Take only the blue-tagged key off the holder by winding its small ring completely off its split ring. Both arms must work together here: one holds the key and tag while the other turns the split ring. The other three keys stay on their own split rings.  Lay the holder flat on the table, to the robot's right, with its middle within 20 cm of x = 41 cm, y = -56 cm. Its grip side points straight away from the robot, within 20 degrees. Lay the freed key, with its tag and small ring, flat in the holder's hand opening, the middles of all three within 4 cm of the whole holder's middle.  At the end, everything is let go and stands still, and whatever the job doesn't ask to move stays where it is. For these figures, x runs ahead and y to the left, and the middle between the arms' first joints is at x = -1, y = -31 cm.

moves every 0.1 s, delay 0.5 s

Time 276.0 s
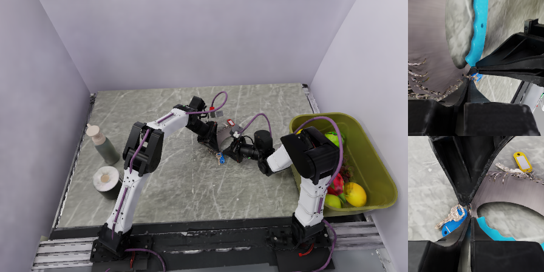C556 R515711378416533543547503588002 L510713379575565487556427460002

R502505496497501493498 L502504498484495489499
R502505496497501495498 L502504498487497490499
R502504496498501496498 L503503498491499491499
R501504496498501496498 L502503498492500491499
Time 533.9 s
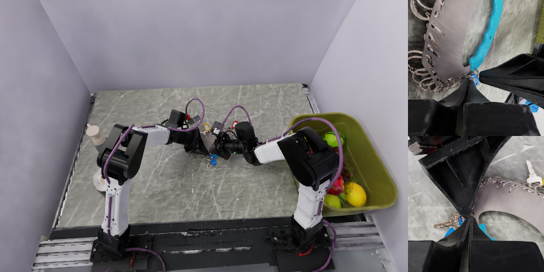C556 R501709376416544533537501593000 L498714375577562514564424485002

R499500502
hold
hold
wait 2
R500501500
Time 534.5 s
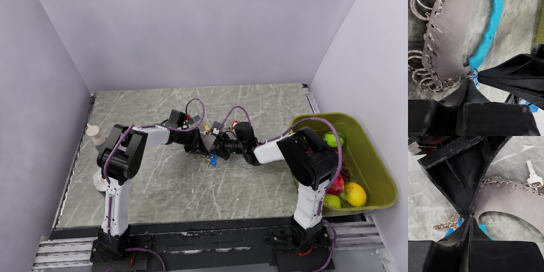C556 R501709377417544533538501593000 L498714375577562514564424485002

hold
R501502500
R501503500 L500501500
R502504499 L500502500
R503505499 L499502500
R503506498 L499503500
R504507498 L499503500
R504507497 L499503500
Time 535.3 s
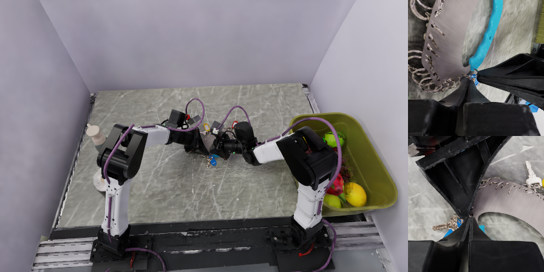C556 R500709377417544534538500593000 L498714375577562514564424485002

R504507497 L499503500
R504507496 L499503500
R504507495 L499503500
R504507495 L499502500
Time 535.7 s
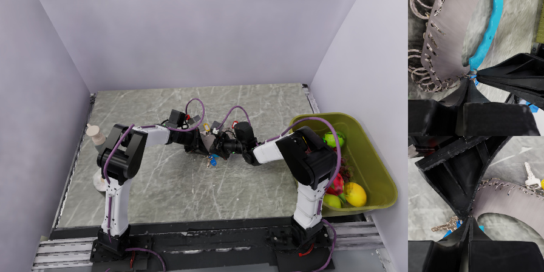C556 R500709377417543534538500593000 L498714375577562514564424485002

R504507495
R503507495
R503507494
R503506495
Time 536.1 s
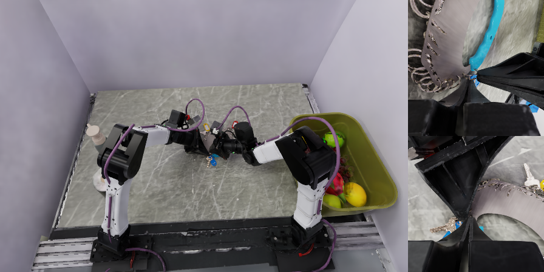C556 R500709377416543534538499593000 L498715375577563514564425485002

R503506495497500499500
R503506496497500499500
R503506496497500499500
R503506496497500499500
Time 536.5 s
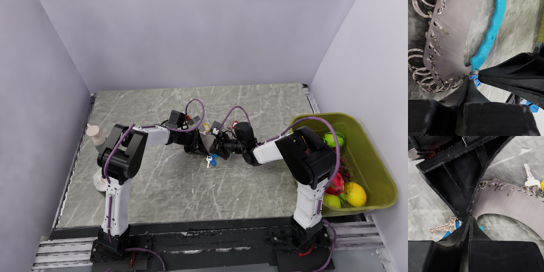C556 R500709377416543534537499593000 L498715375577563514564425485002

R503506496497500499500
R503506496497500499500
R502506496497500498500
R502506497497500498500
R502506497497500498500
R502505498
R502504498
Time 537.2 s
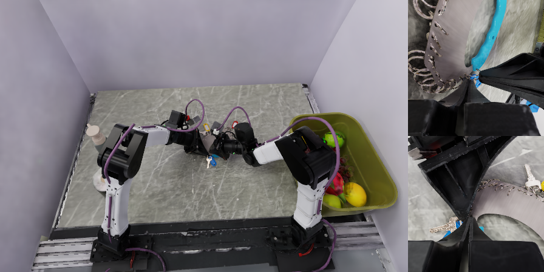C556 R500709377416542534537499593000 L498715375577563514564425485002

R502504498
R502504498
R502504498
R503504498
R504504498 L500499501
R505504497
R506505497 L500499501
R507505497 L501499501
R507505497 L501499501
R508505497 L500498502
R508505496 L500498502
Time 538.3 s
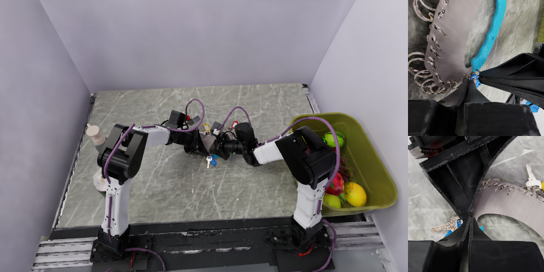C556 R500709377415542533536500593000 L498715375577562514564425485002

R508505497 L501498502
R507505497499502498500 L501498502
R507505497499502497500 L500499502
R506505497499502497500 L500499502
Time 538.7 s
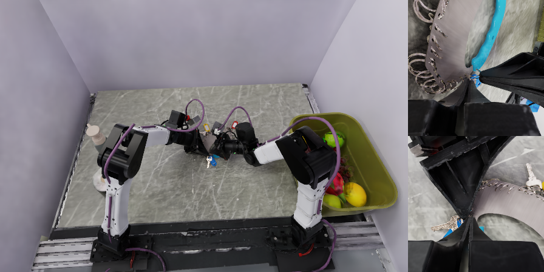C556 R501709377415542532536501593000 L498715375577562514564424485002

R506505498498502497500 L500499502
R506505497498502497500 L500499502
R506505497498502497500 L500499502
R506505497498502497500 L500499502
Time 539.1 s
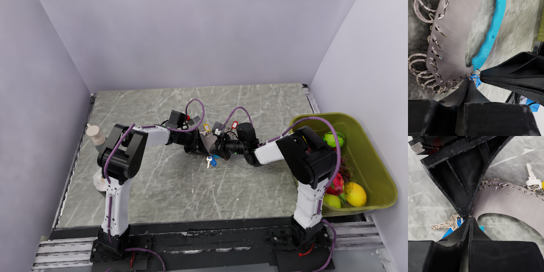C556 R501709376415541532535500594000 L498715375577562513564424485002

R506505497498502497500 L500499502
R506505497498502497500 L500499502
R506505497498501497500 L500499502
R506505497498502497500 L500499502
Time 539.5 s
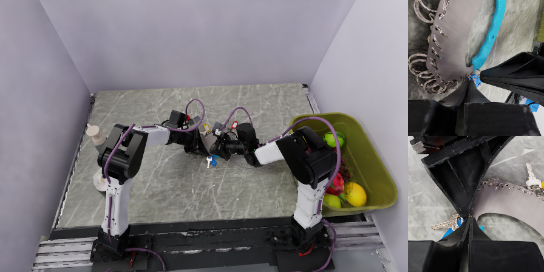C556 R501709376415541532535500594000 L498715375577563513564424486002

R506505497498502497500 L501499502
R506505497498502497500 L501499502
R506505497498502497500 L500499502
R506505497498502497500 L500499502
R506505497498502497500 L500499502
R506505497498501497500 L500499501
R506505497498502497500 L500499502
R506505497498502497500
R506505497498502497500
R506505497498502497500
R506505497498501497500
R506505497498502497500
R506505497498502497500
R506505497498502497500
R506505497498502497500
R506505497498502497500 L501499501
R507505496498502497500 L501499501
R508505496498501497500 L502498500
R508505496498501497500 L503498500
R509505495498502497500 L503498500
R509505495498502497500 L503498499
R509505495498502497500 L503498499
R509505496497502497500 L503498499
R507505496498501497500 L503498499
R506504496498501497500 L502498499
R503501498 L503498497
R497486510506500502500 L502498494497501500499
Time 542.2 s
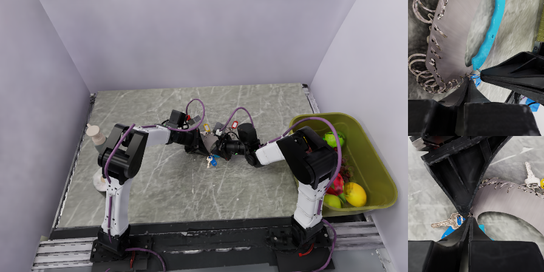C556 R502709376415541533536500593000 L499715375577563513564424485002

R495483513508500503500 L502498492496502499499
R495483513508500503500 L502498492496502499499
R495483513508500503500 L502499491496502499499
R495483512508501503500 L501500490496502500499
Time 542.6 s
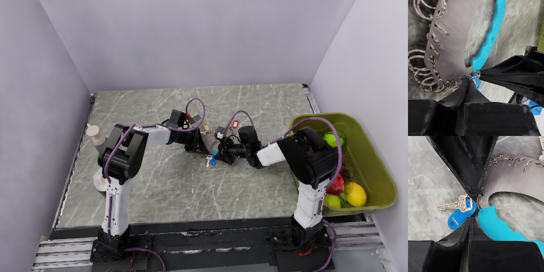C556 R506716372418548529537507593000 L499715377576563516565426484002

R495484512507501503500 L501500491496501500499
R495484511507500503500 L501500493497501499499
R495485509505500503500 L500499495
R496487507504500502500 L501499496
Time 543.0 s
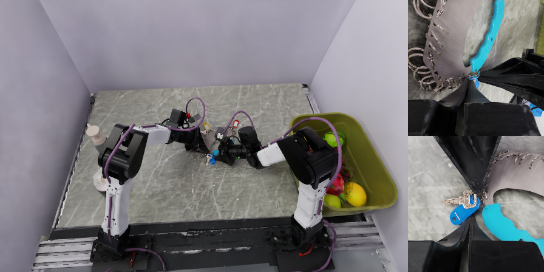C556 R506715372418548529537506593000 L499714377576563516565426484002

R497491503503500502500 L500500497
R498495501 L500500498
L499501498
R500502497 L499501498
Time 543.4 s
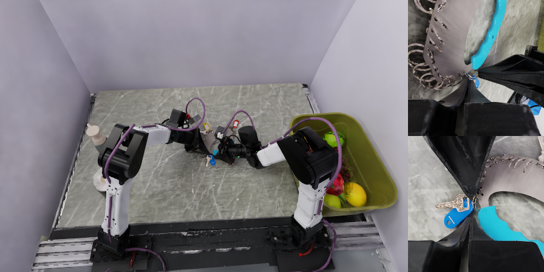C556 R505713374417546532537503593000 L499714376576563515565425485002

R500503497 L499501498
R501503497
R501503497
R501503497 L500498502
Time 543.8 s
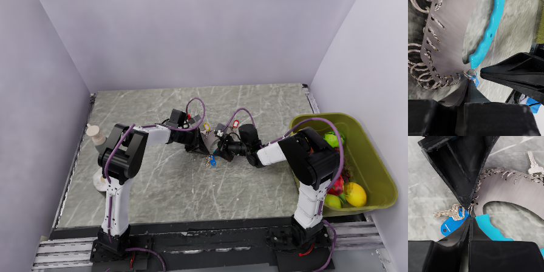C556 R504711376416543534537500593000 L499714376577563514564425485002

R501503497 L500498502
R501503497 L500498502
R501503497 L501498502
R500503497 L501498502
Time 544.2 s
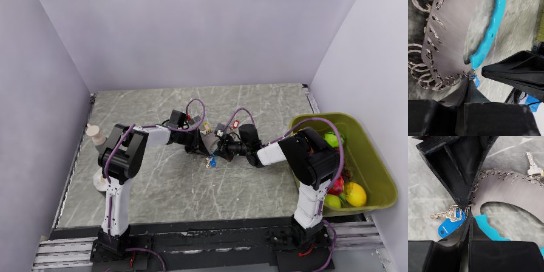C556 R504711376416543534537500593000 L499715375577563513564425486002

R500503497 L500498502
R500501497498500499514 L500498502
R500498497498500499508 L500498502
R498497498498500499507 L501498502
R497495499 L500499502
R495495501
R492496502
R491496503
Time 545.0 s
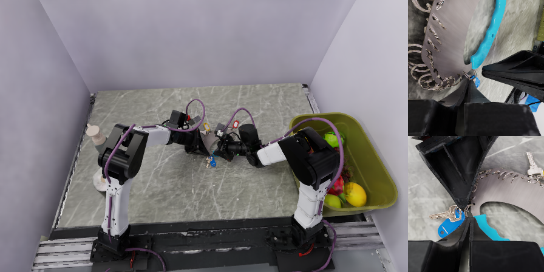C556 R504711375417544533537500593010 L499715375577563513564424486002

R490495505
R492496507
R493498507
R495499506
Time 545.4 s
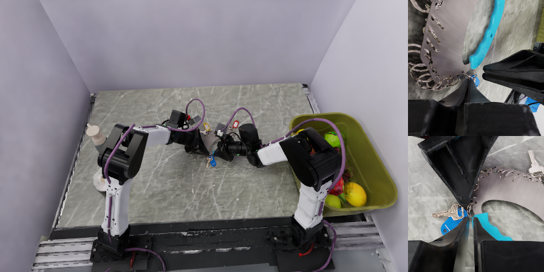C556 R504711375417545533537501593006 L499715375577563513564424486002

R495500505
R496500505
R495500505
R496500505
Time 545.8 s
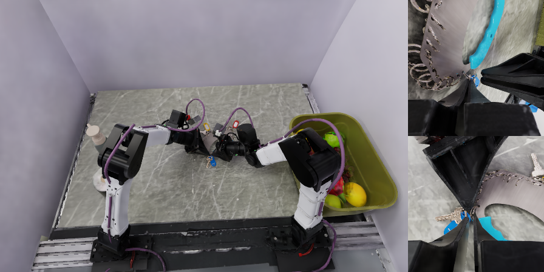C556 R503710375417545533537501593006 L499715375577562514564424486002

R496501504
R498505501
R500507498
R501507498
R501504499
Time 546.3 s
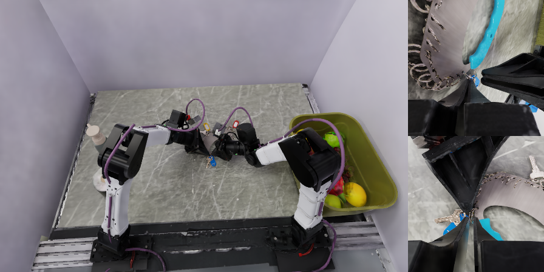C556 R502709376417544534537500593006 L499715375577562514564424486002

hold
hold
hold
hold
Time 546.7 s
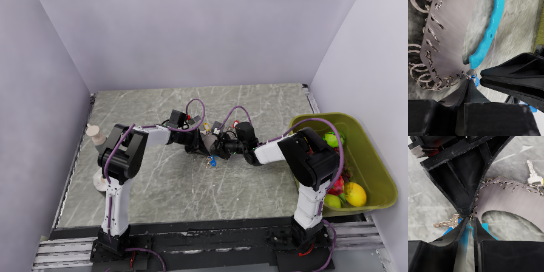C556 R501709376417544533538501593006 L499715375577562514564424486002

hold
R500500501
R500502501
R500503501
R500503502
R499502502
R499501503
R498500503
R498499503503500501500
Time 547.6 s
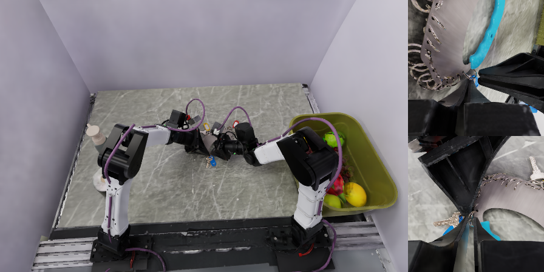C556 R501711376417545533538502593006 L499715375577563514564425486002

R499499503
R499499502
R499499502
R499499502
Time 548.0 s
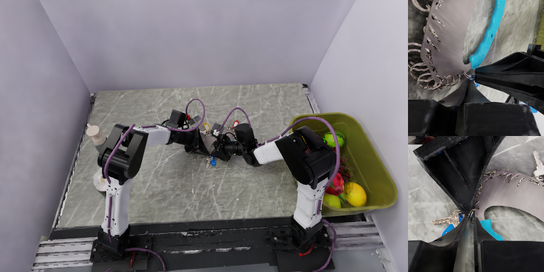C556 R502712376417546532538503593006 L499715375577563514564425486002

R499499502
R499499502
hold
hold
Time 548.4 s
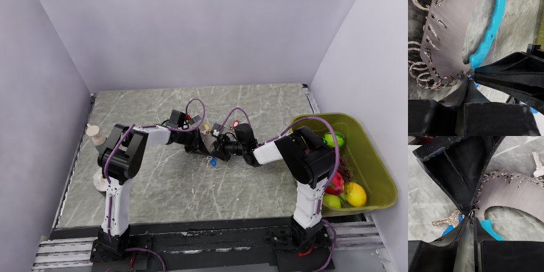C556 R501712376417546533538502593006 L499715376577563514564425485002

L501499498
L501500498
hold
hold
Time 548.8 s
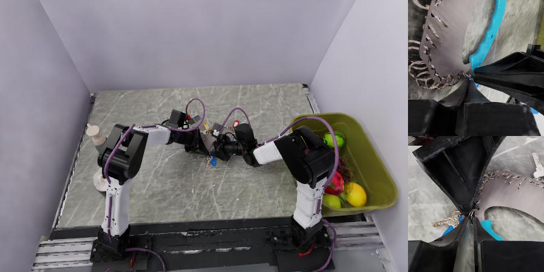C556 R501712376417545533538502593006 L499715376576563515565425485002

hold
hold
hold
R501500499500500500495
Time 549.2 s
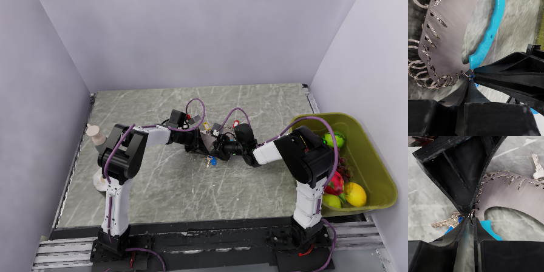C556 R501712377417545534538501593006 L499715376576563515565425485002

R501500499500500500495
R501500498499500500495
R501500498499500500495
R501500499499500500495
R501501499499499500504
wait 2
